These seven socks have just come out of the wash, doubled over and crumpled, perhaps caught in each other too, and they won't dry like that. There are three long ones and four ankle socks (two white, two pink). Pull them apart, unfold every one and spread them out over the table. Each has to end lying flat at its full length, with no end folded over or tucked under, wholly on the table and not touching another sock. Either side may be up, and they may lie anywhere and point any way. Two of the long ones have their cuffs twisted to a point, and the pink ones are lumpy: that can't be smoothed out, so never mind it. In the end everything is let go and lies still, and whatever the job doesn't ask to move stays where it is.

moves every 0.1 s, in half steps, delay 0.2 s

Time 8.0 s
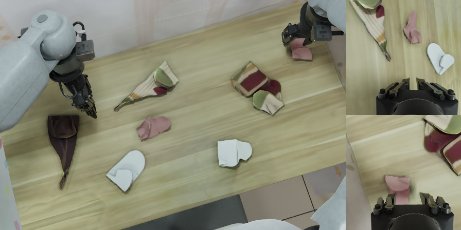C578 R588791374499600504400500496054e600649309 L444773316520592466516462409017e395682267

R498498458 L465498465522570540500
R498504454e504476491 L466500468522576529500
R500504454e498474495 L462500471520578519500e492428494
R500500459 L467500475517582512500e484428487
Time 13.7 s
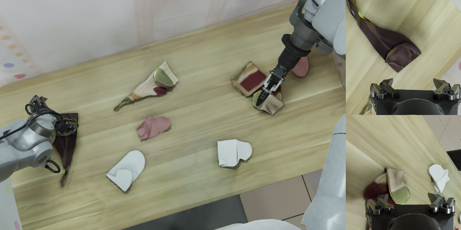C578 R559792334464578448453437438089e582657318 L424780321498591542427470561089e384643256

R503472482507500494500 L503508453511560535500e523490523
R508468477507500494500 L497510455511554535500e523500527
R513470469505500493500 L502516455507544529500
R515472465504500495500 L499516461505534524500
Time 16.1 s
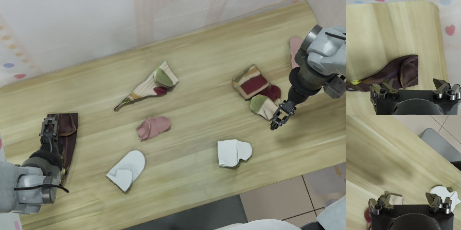C578 R569785321487596476438474426079e602631302 L423786308496581558499442581089e393643266

R465500531534502477500e426480536 L500506526
R488502508517500486500 L499500528
R491502492 L499498528
L500490526
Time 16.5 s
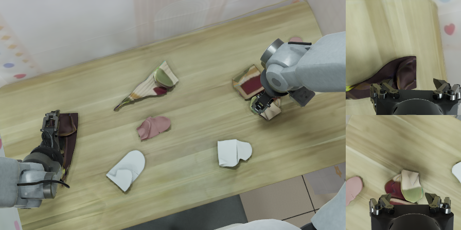C578 R562784333505600505433507426077e593627305 L422789312496580559500441580089e394647267

Re482494507 L500480522
Re482494507 L500484515
L503492508
L503498503
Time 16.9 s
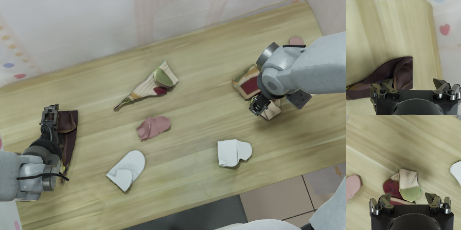C578 R561784332506600506434508426077e591626307 L422788315496580560500440580089e394645268

L503498503
L503498503
L503498503
L503498503
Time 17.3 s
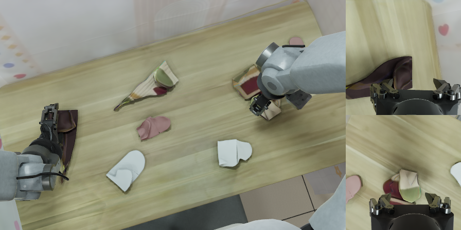C578 R561784332506600506434508425077e590626307 L422788316496580559500440580089e394645268

hold
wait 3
R497522497512508498500
R494542493524516499500
R497556477513510501500
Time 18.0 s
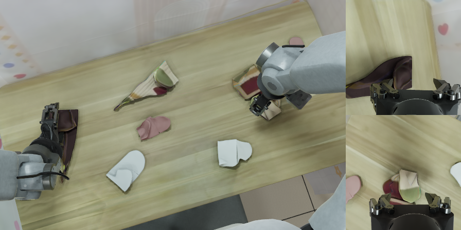C578 R561784332506600506434508425077e589626307 L422787316496580560499440580089e395645268

R502558479502504501500
R504544500
R506530502
R502514505
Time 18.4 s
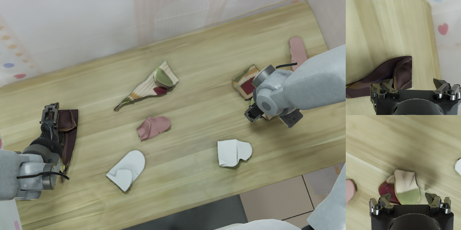C578 R560792332507598517428516432077e589634311 L422787316496580560499440580089e395645268

R499506502
hold
hold
hold
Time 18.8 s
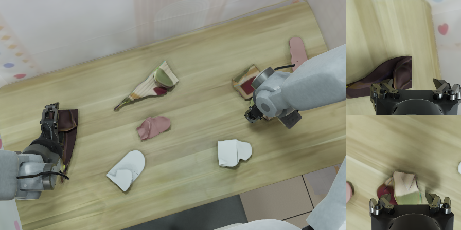C578 R561796332507598517428517432077e588638312 L422787316496580560499440580089e395645268

hold
R501500503500500500460
R501500503500500500460
R500500500500500500460
R500500500500500500460
R500500500500500500460
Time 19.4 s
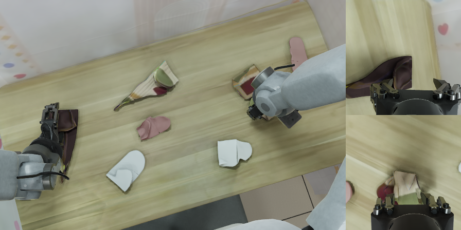C578 R561796332507598517428517432058e588638312 L422787316496580560499440580089e395645268

R500500500500500500460
R495462507 L500500500500500500461
R489424515 L500500500500500500461
R480386531 L500500500500500500472
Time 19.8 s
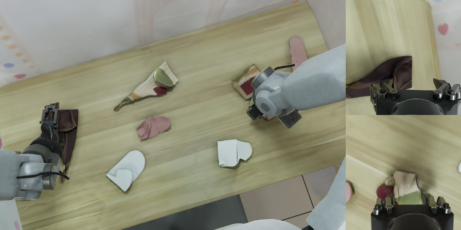C578 R561795332507598517428517432057e589636311 L422787316496580560499440580084e395645268

R478368536 L500500500500500500491
R472360545
R471360547
R455400570
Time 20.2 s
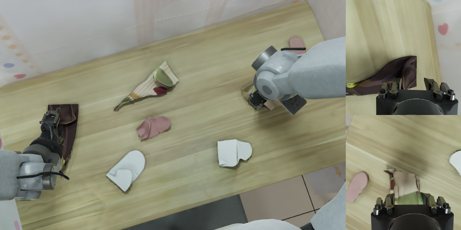C578 R558774336508599515428516432057e591621303 L422787316496580560499440580051e395645268

R442440590
R438496595e406498542
R441538588e392522560
R448560580
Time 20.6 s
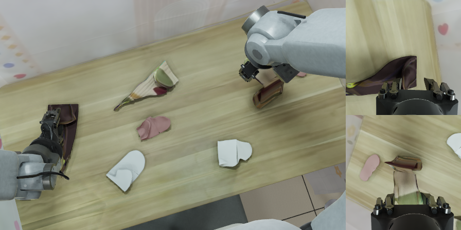C578 R549757349506598516428516433057e586612299 L422787316496580560499440580051e395645268

R447564579
R461518562
R479470545e448484500
R502412520500498500490e473432462
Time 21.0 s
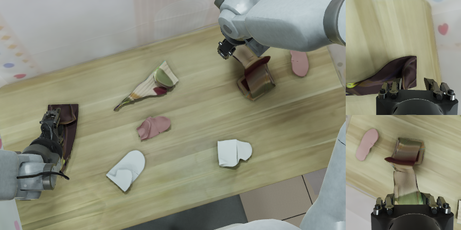C578 R539766364507598517428517433057e570619310 L422787316496580560499440580051e395645268

R531374498502496496490
R544362484502490496490
R548368475497484497490e524408414
R569392460495478496490e522418412
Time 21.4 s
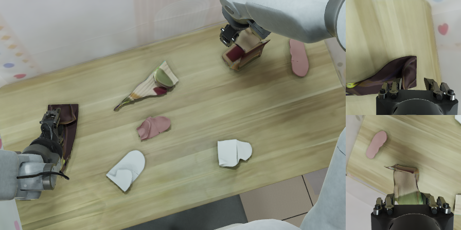C578 R540749366508599515431516430057e567607302 L422787316496580560499440580051e395645268

R593408451495474491490
R607448433491474492490
R611478428492474494490e542466433
R613504420489474495490e538474442
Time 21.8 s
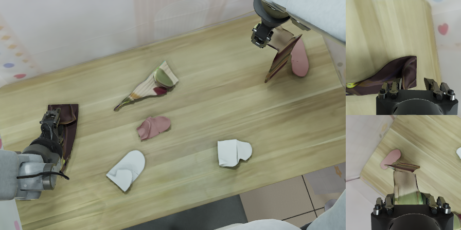C578 R555730357510599511446515417057e574593286 L422787316496580560499440580051e395645268

R619508420488474493490
R613512420489476495490
R613514418491480496490
R563534438492486503490
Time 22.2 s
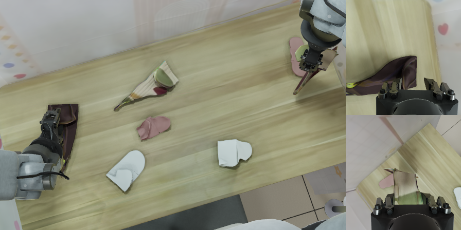C578 R574730344513599507464511407057e582589276 L422787316496580560499440580051e395645268

R507560459495488511490e674640459
R445568492496494509490
R402566521499498508490
R399562533 L500488500
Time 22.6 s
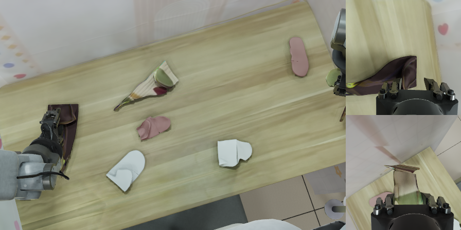C578 R592736332518598504477508403057e617607264 L422787316496580560499440580051e395645268

R409562531e400494616 L499478497
R410564533e396506612 L501464487496492494500
R412566534 L500454478491484490500
R413570530 L505460467484472480500
